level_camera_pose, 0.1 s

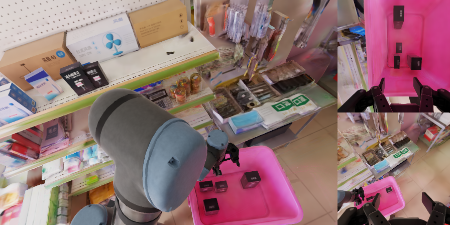R 415 327 180, 15 87 48, 96 0 -29, 88. L 88 878 280, 0 100 0, 12 0 -99, 64. Camera 463, -13 80 59, 99 16 0
R604582295515587548596500471088 L522719320500600500512500401064

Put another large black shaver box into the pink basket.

L507694324500600500516500401072
